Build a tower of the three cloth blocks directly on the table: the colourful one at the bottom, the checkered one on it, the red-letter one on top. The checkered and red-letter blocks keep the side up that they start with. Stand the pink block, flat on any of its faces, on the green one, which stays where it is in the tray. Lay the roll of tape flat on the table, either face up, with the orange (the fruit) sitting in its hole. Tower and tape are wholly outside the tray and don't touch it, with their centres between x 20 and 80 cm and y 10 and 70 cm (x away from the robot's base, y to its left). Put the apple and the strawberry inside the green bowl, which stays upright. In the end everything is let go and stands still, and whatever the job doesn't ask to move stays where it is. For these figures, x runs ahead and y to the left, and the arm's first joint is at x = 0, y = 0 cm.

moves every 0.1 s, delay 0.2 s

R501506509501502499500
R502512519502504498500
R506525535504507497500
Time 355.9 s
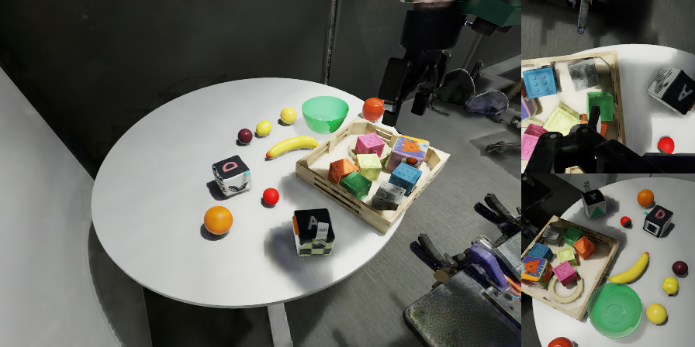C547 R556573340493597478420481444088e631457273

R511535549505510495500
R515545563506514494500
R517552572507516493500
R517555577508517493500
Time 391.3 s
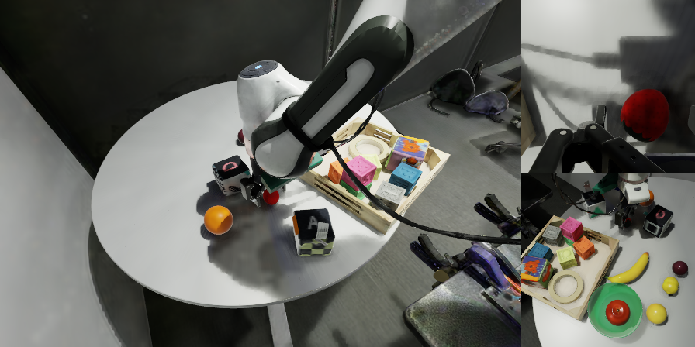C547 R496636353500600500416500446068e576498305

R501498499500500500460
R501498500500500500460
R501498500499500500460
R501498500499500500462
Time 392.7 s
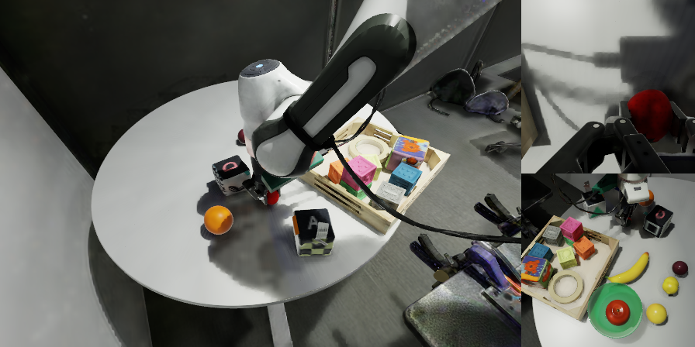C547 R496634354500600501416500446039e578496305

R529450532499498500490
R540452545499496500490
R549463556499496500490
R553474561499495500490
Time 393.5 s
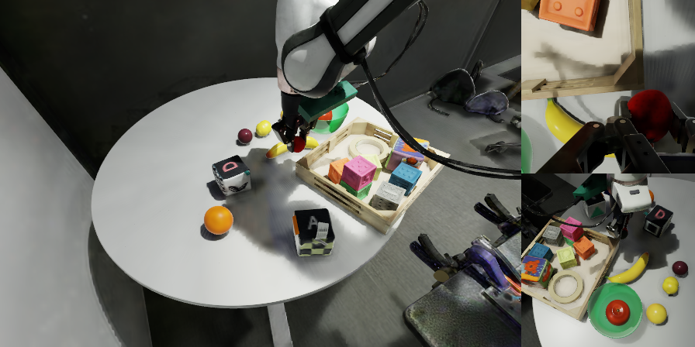C547 R520613383501600502419502441039e592485311

R542490564499495501490
R540491564499495502490
R534495560499496501490
R529500557498496501490
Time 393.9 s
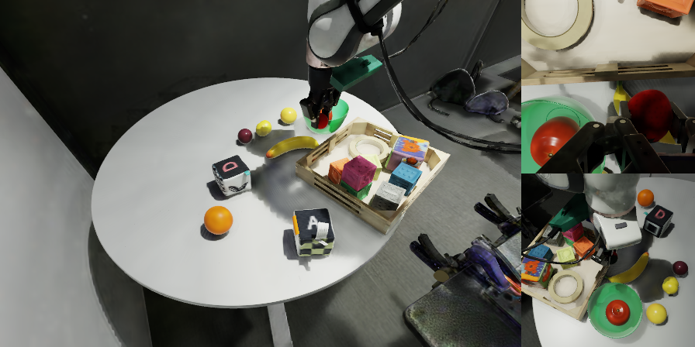C547 R537608402501600501422502438039e599486317

R521506550498497501490
R515510545499497502490
R507514535499497502490
R502516527
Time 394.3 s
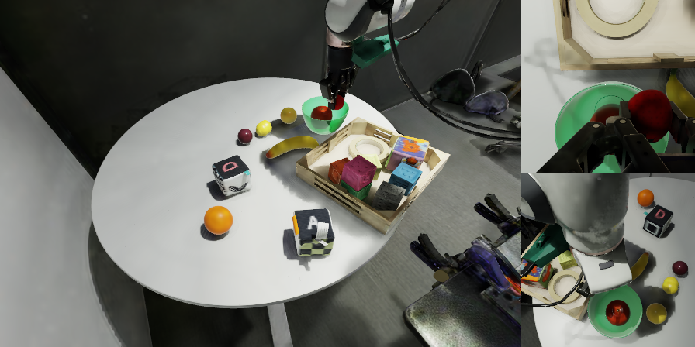C547 R549606416501600501424502436039e603488323

R496514518
R492511512
R490508509
R490506508
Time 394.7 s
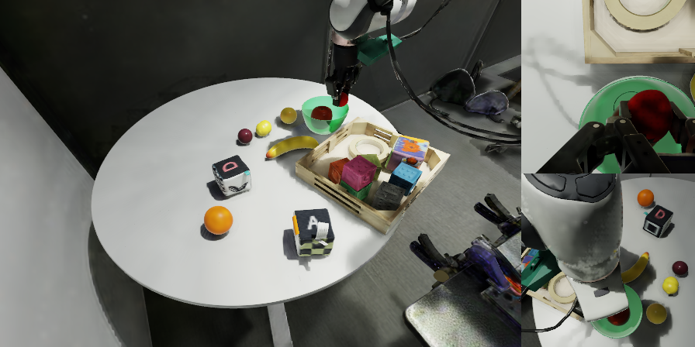C547 R552609421501600501425501434039e603491326

R491506507
R491506507
R492506506
R494504505
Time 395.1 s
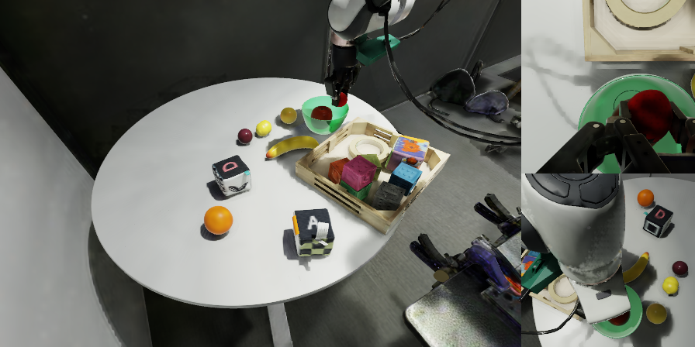C547 R551609422500600500425500434039e603492327

R496502503
R498500501
hold
R500498499
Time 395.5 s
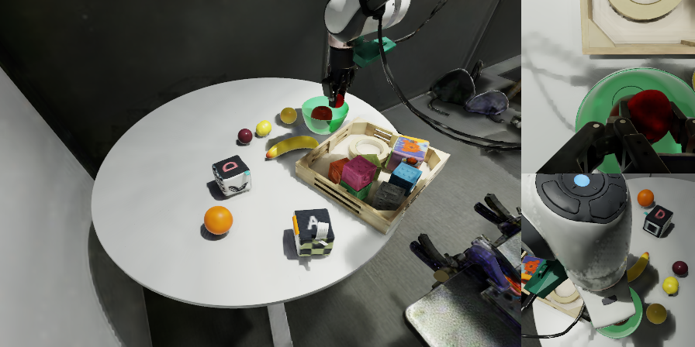C547 R550611424500600500425500434039e602495328

R500498498
R500499498
R501499498
R501499498
R501499498
R501499498
R501499498
R501499498
R501499498
R501499498
R502499498
R502499498
R501499499
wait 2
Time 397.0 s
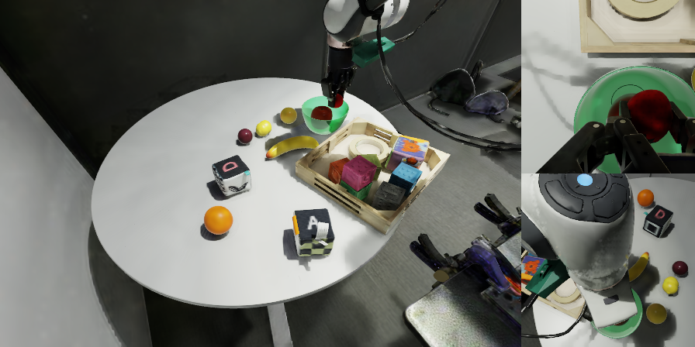C547 R549611423500600500425500434039e602495328

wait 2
R500507502
R499513504
R498521505
R498528506
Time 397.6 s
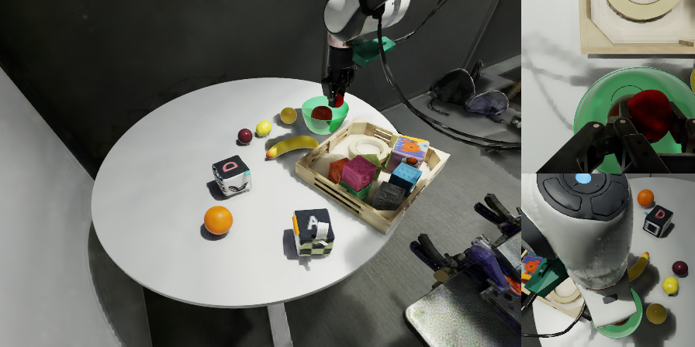C547 R549611423500600499425500434039e602495328

R497532507
R496532509
R495529509
R495525510
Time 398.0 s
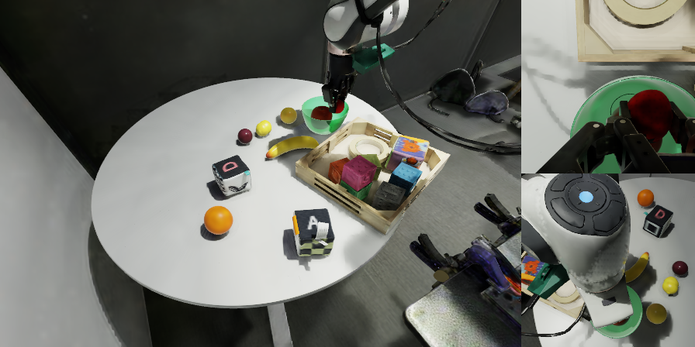C547 R550617422501600498425499434039e601497329

R496520508
R496517506
R496513506
R496510506
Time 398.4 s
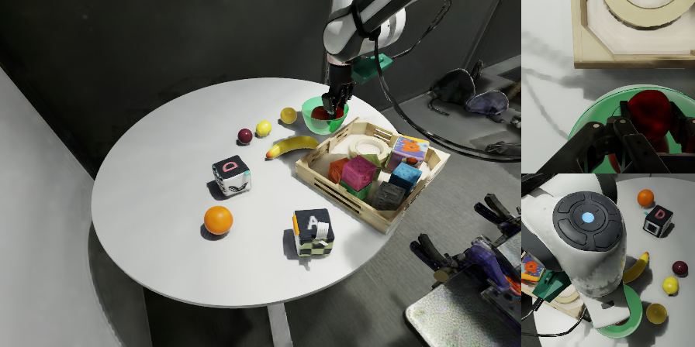C547 R551622421501600498425500434039e601499330

R496508506
R496508506
R496508506
R497507505
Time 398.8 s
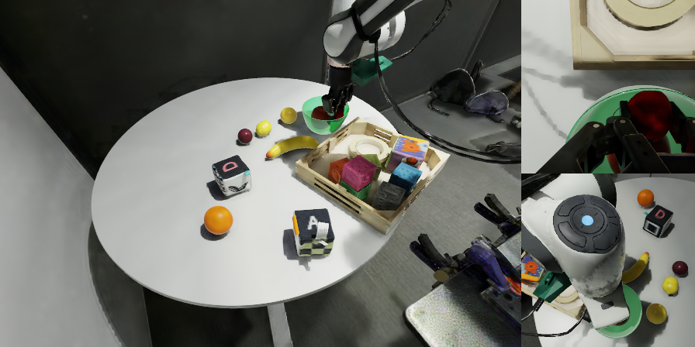C547 R550622422501600499425500434039e601500331

R497506505
R497503504
R497500504
R498498503
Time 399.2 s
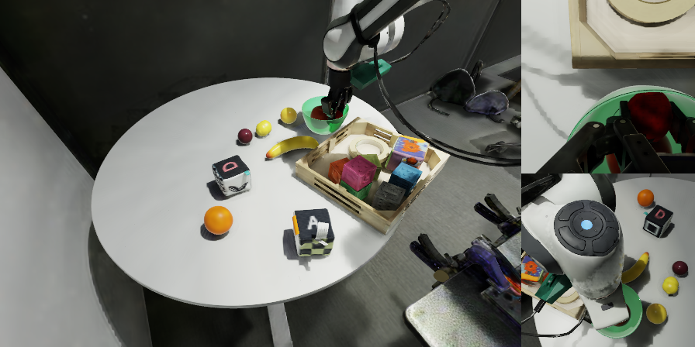C547 R550625422500600500425500434039e600501331

R498498502
hold
hold
hold
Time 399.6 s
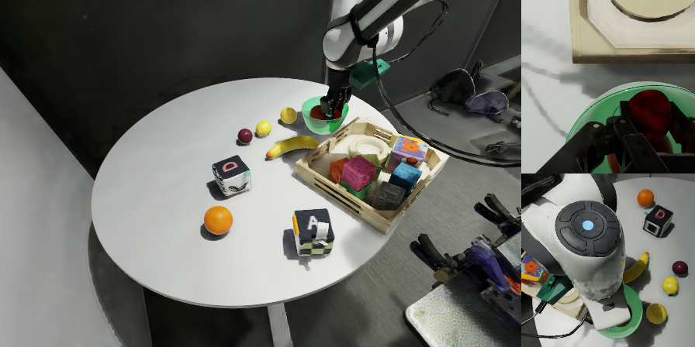C547 R549624423500600501425500434039e600501331

hold
hold
R501500499499500499514
R501499499499500499514
R501499499500500500514
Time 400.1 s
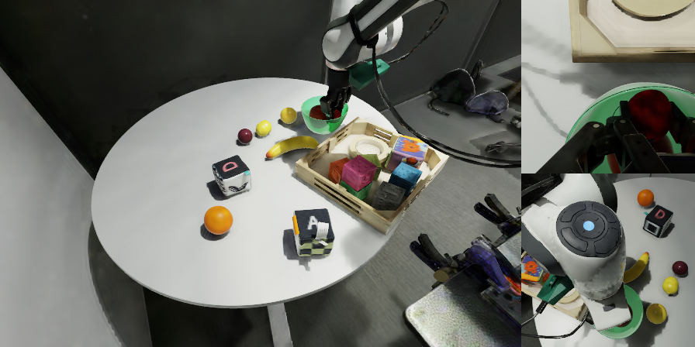C547 R549624423500600500425500434039e600501331

R501499500500500500508
R501500499
hold
R502491497
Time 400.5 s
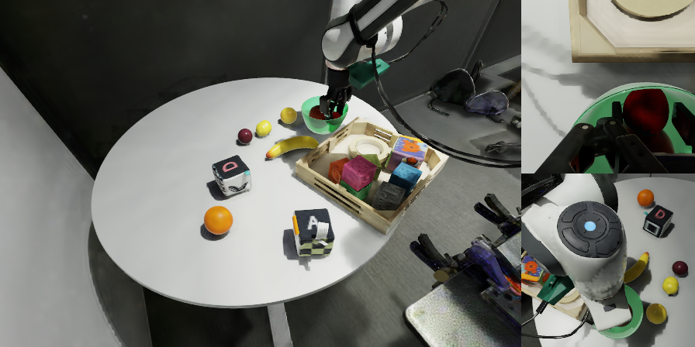C547 R549624423500600500425500434053e600501331

R503482495
R504465492500501500500
R505450488500502500500
R511446469500507500500
R517448450499511499500
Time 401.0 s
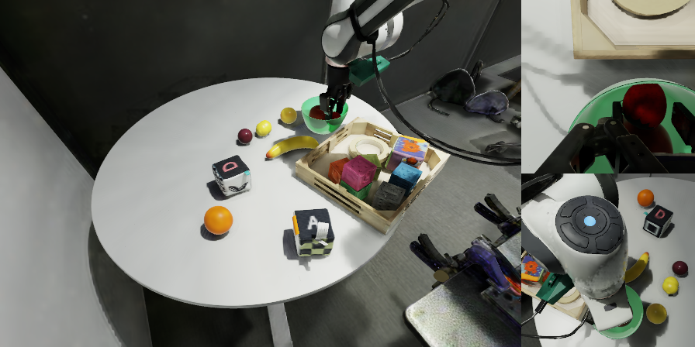C547 R549619424499600500425500434052e601498329

R522474435499514499500
R526497427499515499500
R527515430500514499500
R527524436501513500500
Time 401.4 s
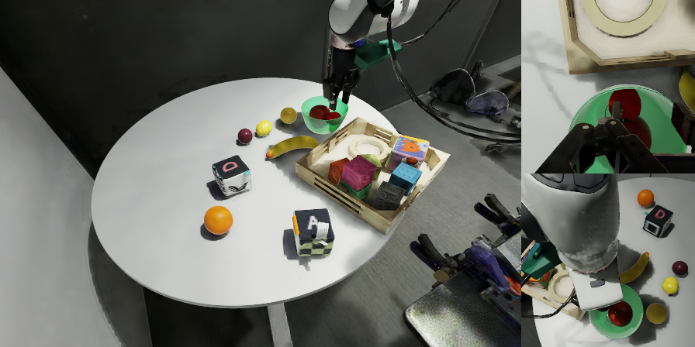C547 R551609412500600499418499443052e603487322

R523523447502511500500
R520519456502510500500
R516513467502507501500
R513509474502505501500
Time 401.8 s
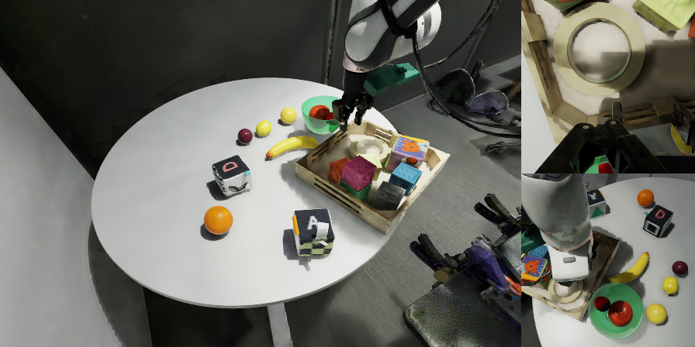C547 R557619397501600498412500453052e604482317

R510502483502503501500
R508497489502502501500
R506493493
R505492495
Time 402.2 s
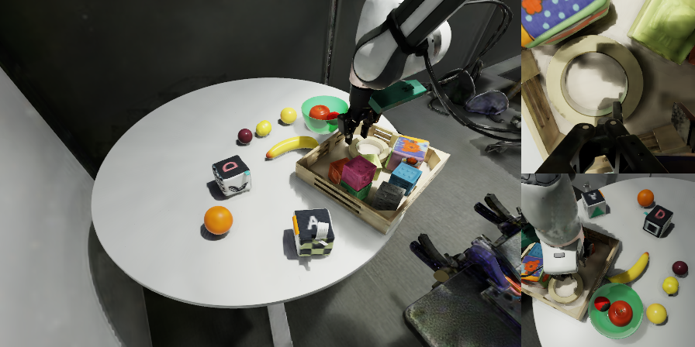C547 R559623391501600498410500456052e604481316

R504492495
R504493495
R503494495
R502495496
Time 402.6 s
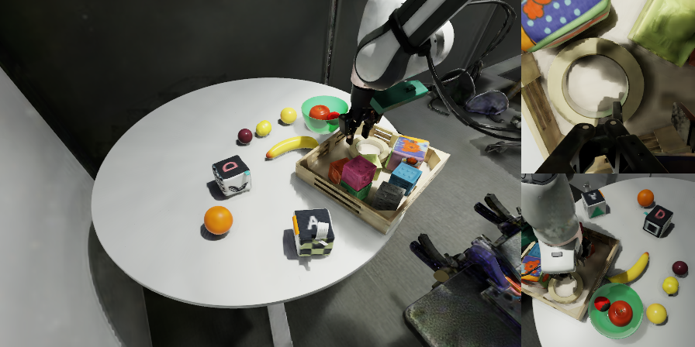C547 R559622391500600499410500457052e604480315

R501497498
hold
hold
R500502501
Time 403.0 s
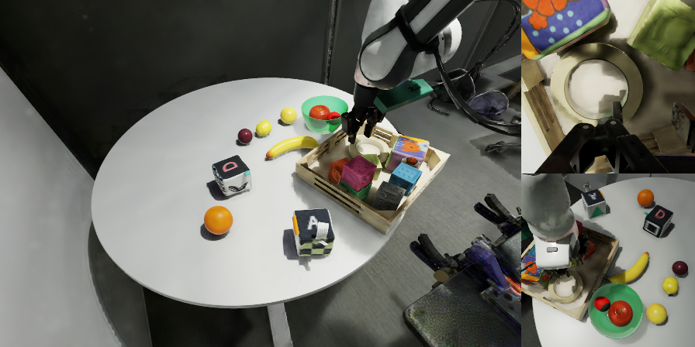C547 R560620390500600500410500457052e605478313

R499502501
R499502501
R499502502
R499502502
R499502502
R499502502
R499502502
R499502502
R499502502
R499502502
R499501502
R499501502
hold
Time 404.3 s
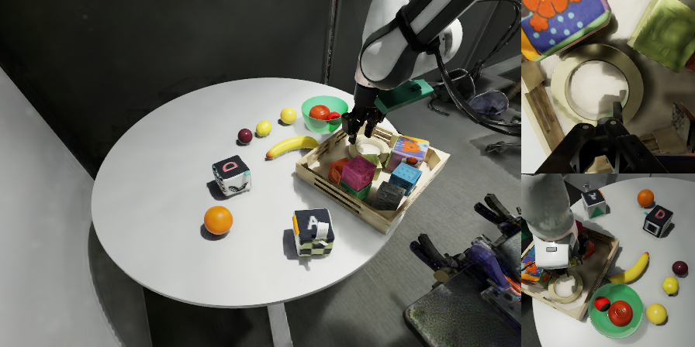C547 R560621390500600500410500457052e605478313

hold
hold
hold
hold
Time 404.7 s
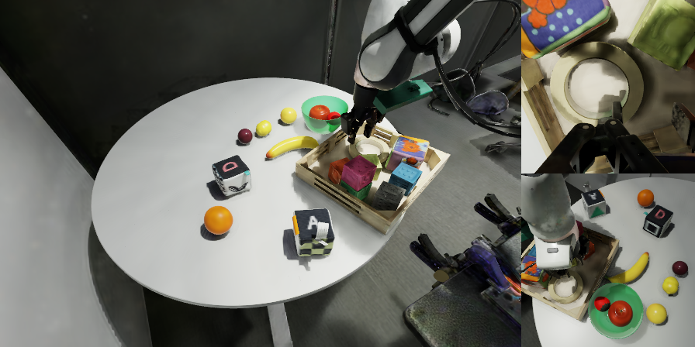C547 R560621390500600500410500457052e605479314

R500505501500500500490
R499511504500500500490
R499520504500500500492
R499526503
R500529502
R499529502
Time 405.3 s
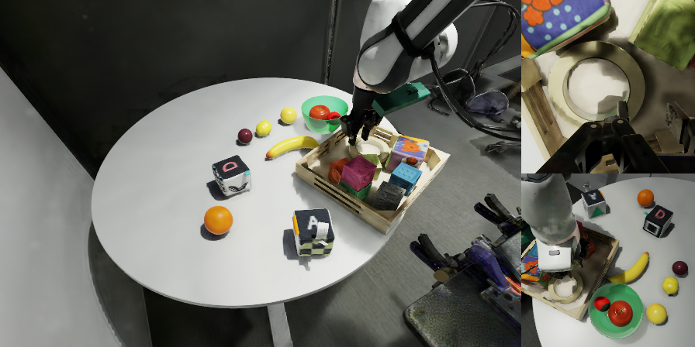C547 R560625391500600500410500457042e603481316

R499525502
R498521502
R499516499
R500513496
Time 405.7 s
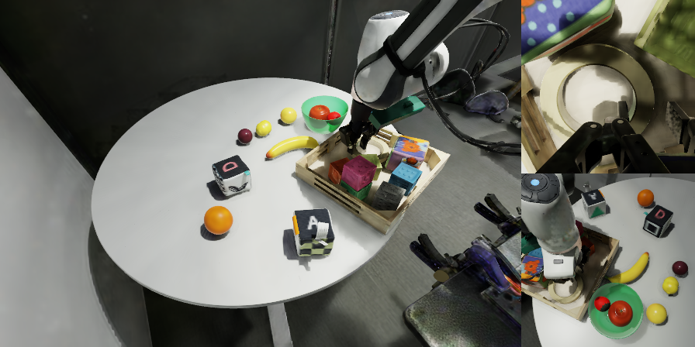C547 R561633391501600500409501458042e601485319

R500508496
R499504497
R498501497
R498499498
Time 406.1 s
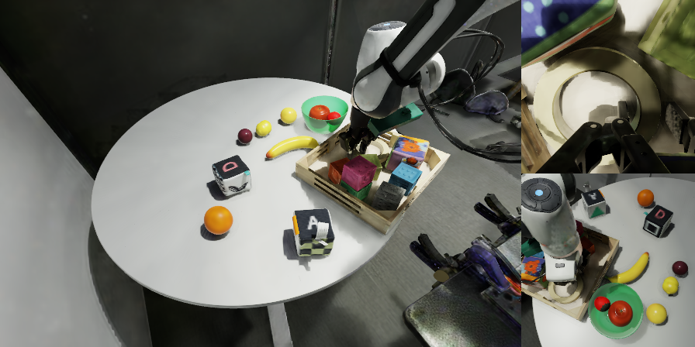C547 R561636391501600500409501458042e600487320

R498499498
R498499498
R499499498
R500499498
R501499499
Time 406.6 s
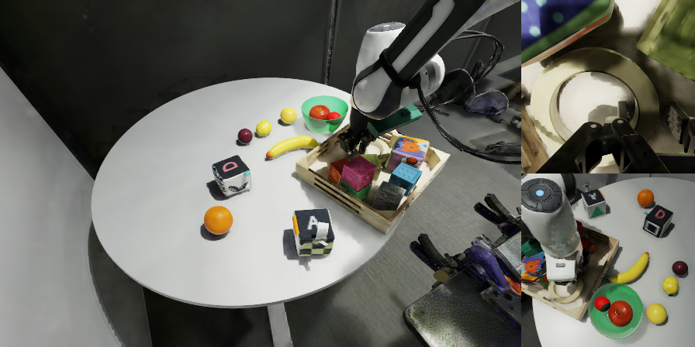C547 R560636390500600500409501458042e600487320

R502499499
R502499499
R502499498
R501499498
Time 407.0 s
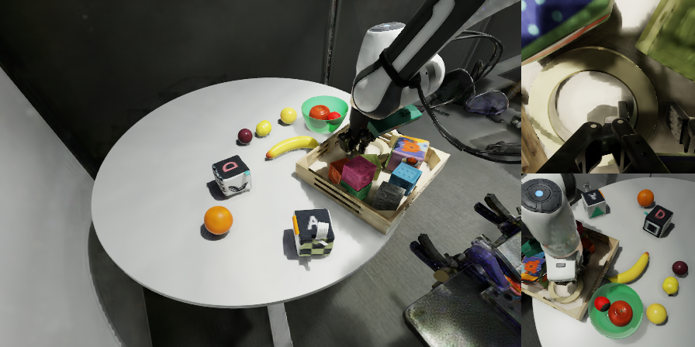C547 R560636391500600500410500457042e600487321

R500499498
R500498498
R500498499
R501498499
R501498499
R501498499
R500498500
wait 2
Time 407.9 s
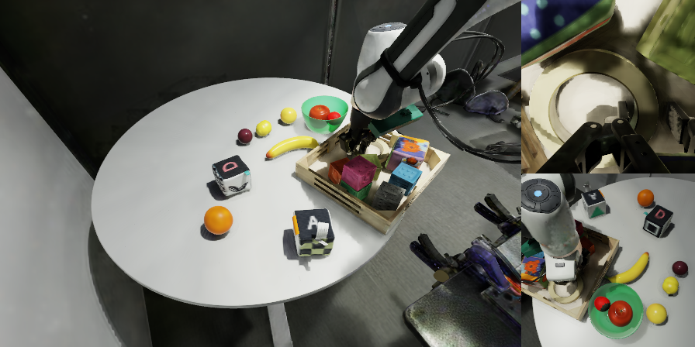C547 R560636390500600500410500457042e601487321

hold
hold
hold
R501500500500500500460
R500500500500500500460
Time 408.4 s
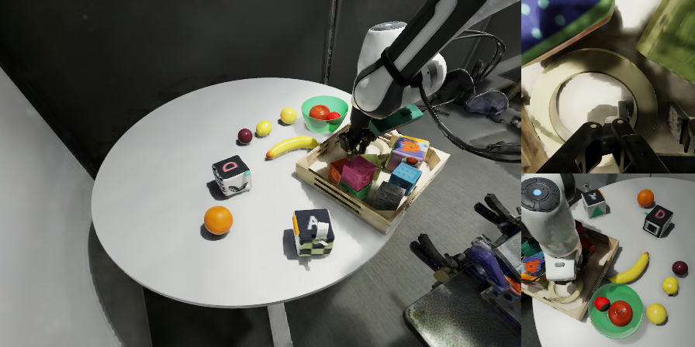C547 R560636390500600500410500457042e601487320

R500500500500500500461
R500500500500500500470
R500500500500500500479
R500500500500500500480
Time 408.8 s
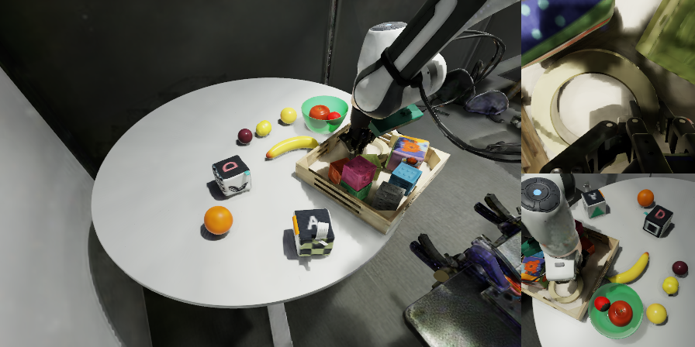C547 R560636390500600500410500457020e601486320

R500500500500500500481
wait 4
R501490498
R502480497
R502461497
R503444496
R499427492
R496416488
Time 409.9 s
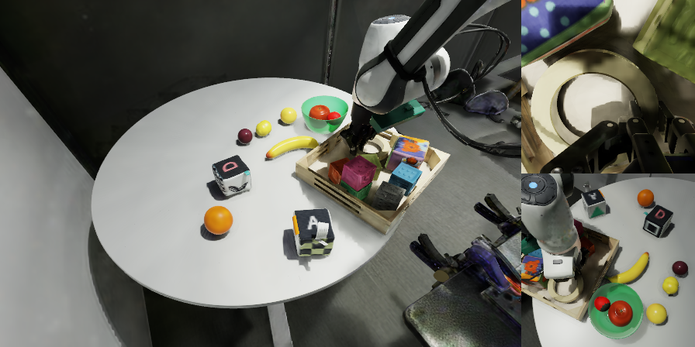C547 R560629390499600501410499457020e603482317

R478427473
R463442459
R449468446500501497490
R442488441500501496490
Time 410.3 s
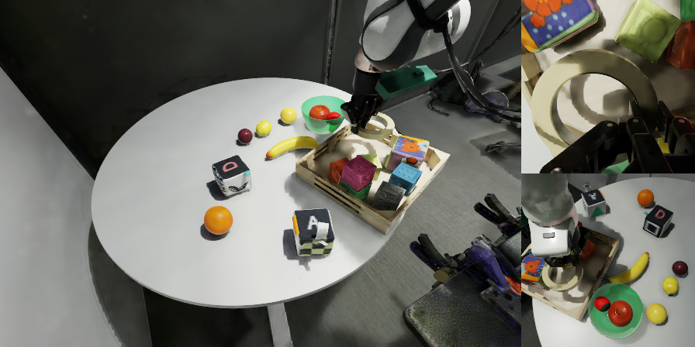C547 R554607386497600500410497457020e607473307

R441500440500501496490
R442503443501501496490
R443503446501501496490
R442502449502502497490
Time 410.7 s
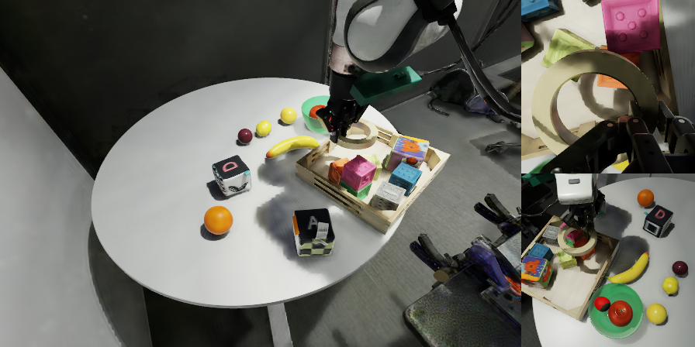C547 R534603366497600499410497456020e605470298

R440502450502502497490
R437502452502502497490
R434503453502501497490
R433505454502501497490
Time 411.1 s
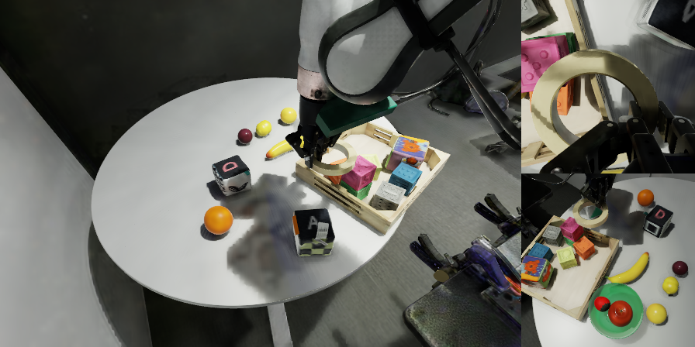C547 R517603346497600499410497456020e600470293

R431506454502502497490
R431507454502502496490
R431514457502502496490
R432520459502502497490
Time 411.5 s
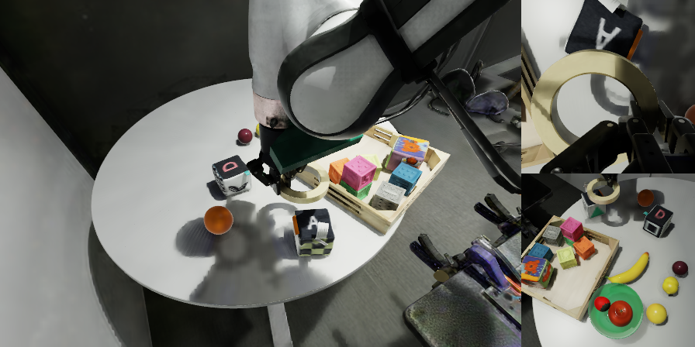C547 R498602328497600498410497456020e593474290

R443538472502502497490
R453554483502502497490
R469563497502502497490
R478567506503502497490
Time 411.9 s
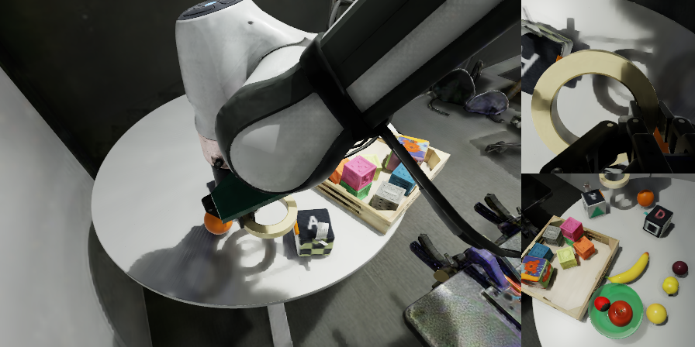C547 R482608313498600498410497456020e583481288

R484562510503502499490
R487555510503501499490
R488545509504501499490
R489538509504501500490
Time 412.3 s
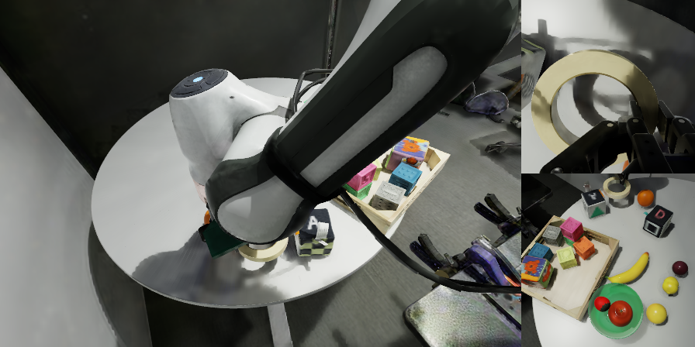C547 R480625312500600497410498457020e575491290

R492530508504501500490
R496525506504501500490
R496518506504501499490
R496512506504501499490
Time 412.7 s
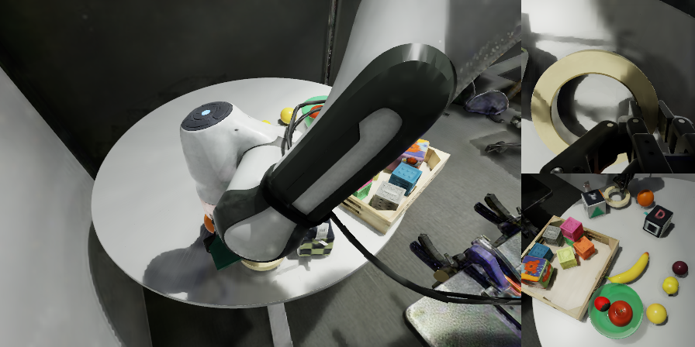C547 R480634313500600497410498457020e571496291

R495508506504501499490
R494507506504501500490
R494507506504501500490
R495507506504501499490
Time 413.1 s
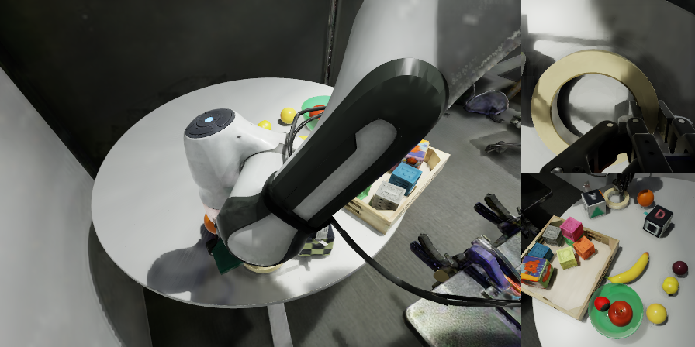C547 R480635313500600497410498457020e570497291

R495507505503500499490
R496506503
R497504502
R499502502
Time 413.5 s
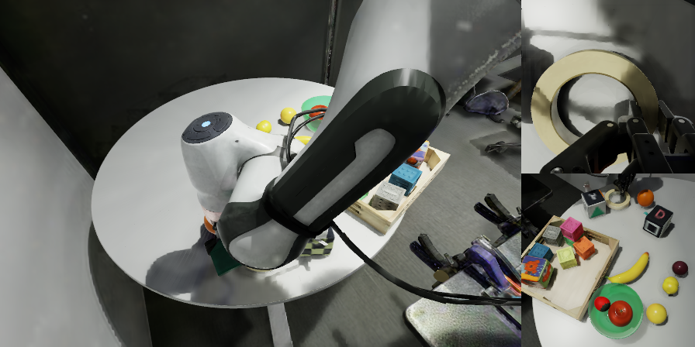C547 R479636314500600500410500457020e570498291

hold
hold
R502499499
R502499499
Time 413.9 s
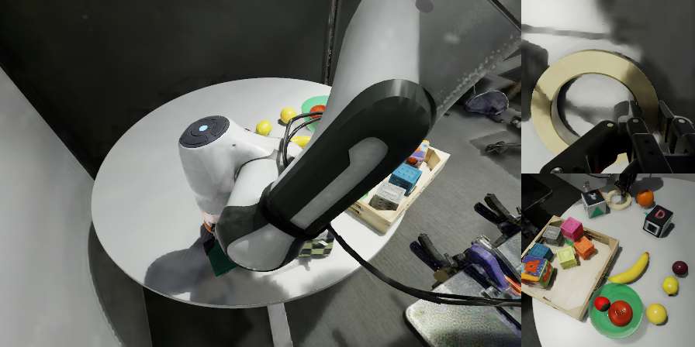C547 R478637314500600501410500457020e569500291

R502499499
R502499499
R502499499
R502499499
R502499499
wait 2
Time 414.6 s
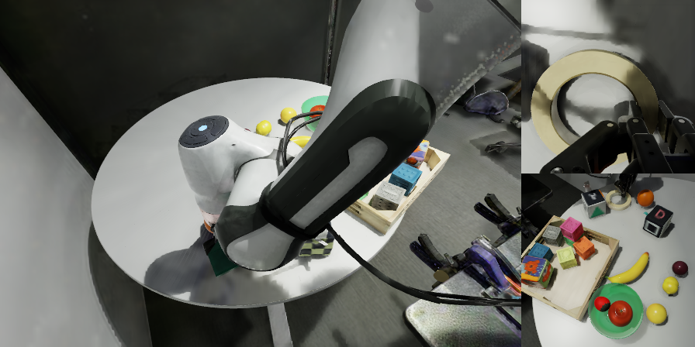C547 R478637314500600500410500457020e569500291

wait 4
R501499499500500500531
R501499499500500500531
R501499499500500500530
R501499499500500500529
R500499500500500501520
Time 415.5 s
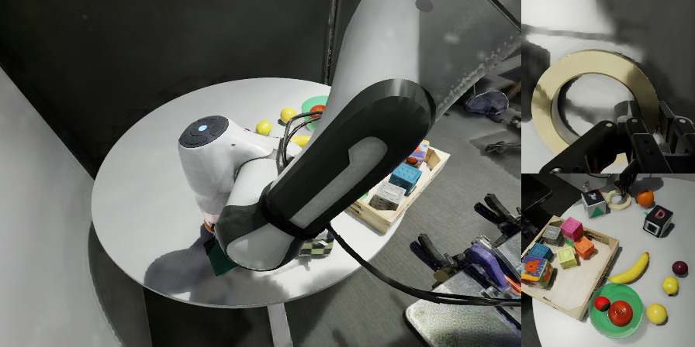C547 R478637314501600500410501457031e569500291

R500499500500500501511
hold
hold
hold
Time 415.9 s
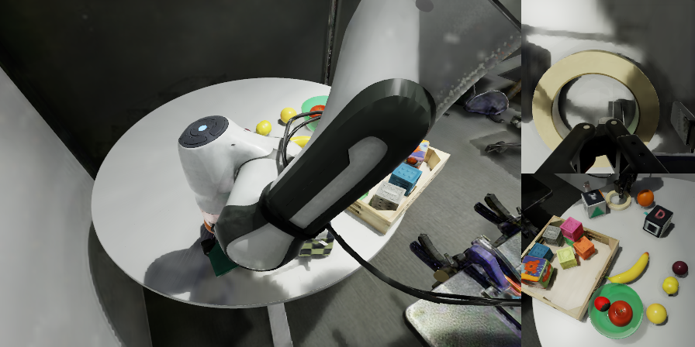C547 R478637314501600500410501457051e569500291

hold
hold
hold
hold
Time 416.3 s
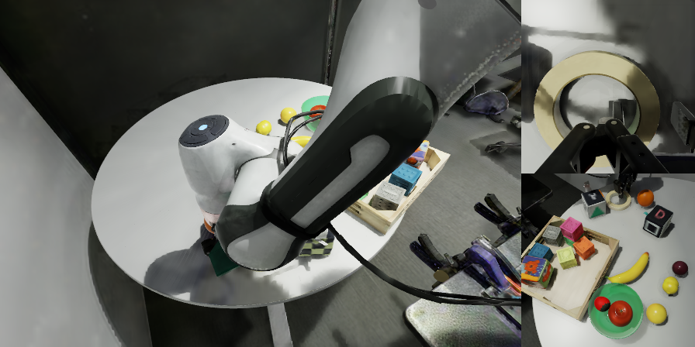C547 R479637314501600500410501457051e569499291

hold
hold
hold
R501489501500500500538
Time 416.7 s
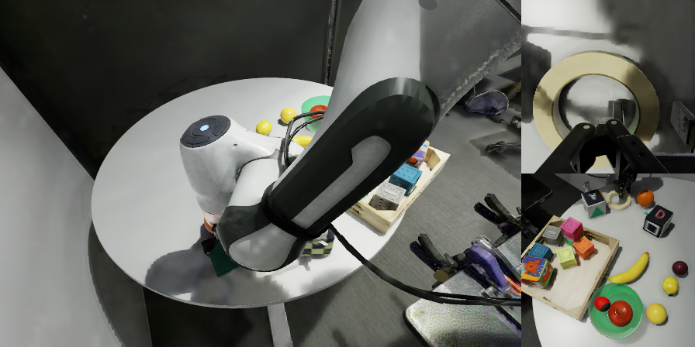C547 R479637314500600500410500457051e569499291

R501479502500500500538
R494462512500500500536
R488449522499500499527
R481446533499500498518
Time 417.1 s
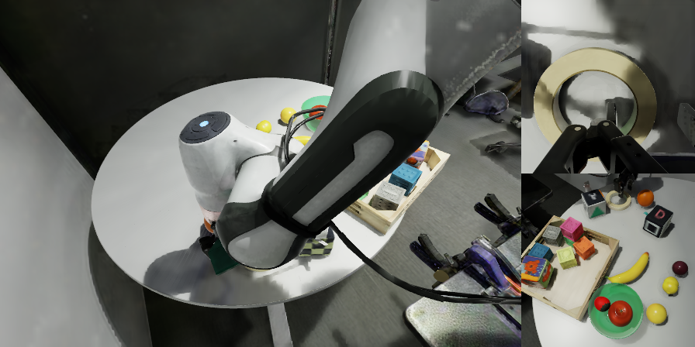C547 R477633315499600501410499457071e571497291

R473448541499500498509
R470461540
R469473536
R472492527497500499500
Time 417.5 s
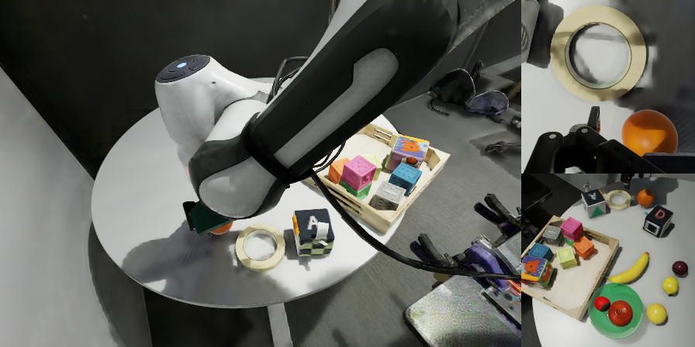C547 R472616327499600502409500458089e573494293

R474506520497499499500
R479514510497499499500
R484515503497500499500
R488512499497500499500
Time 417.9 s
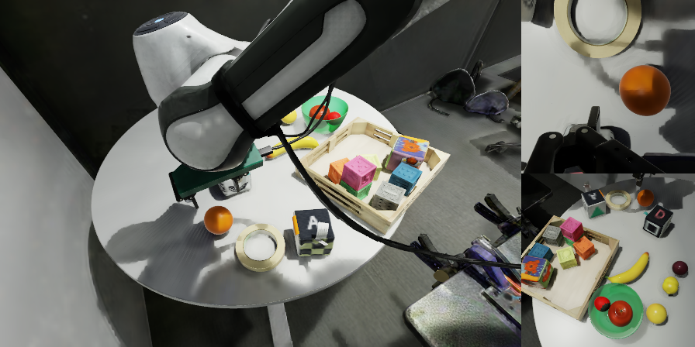C547 R467611335499600503410500457089e572497295

R490508497497500499500
R492506496497500499500
R492505496497500499500
R492504497
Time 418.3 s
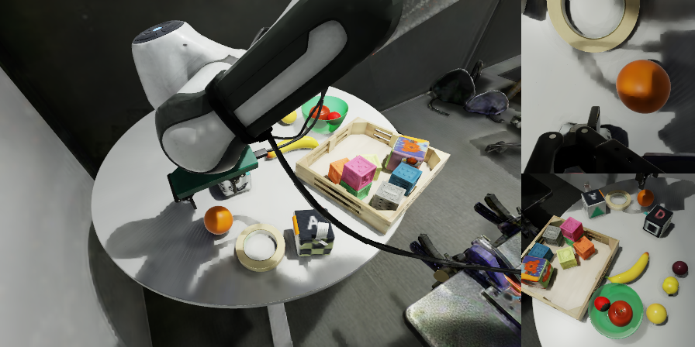C547 R466613335500600502409501458089e570501296

R493502499
R495500500
R497499500
R499498500
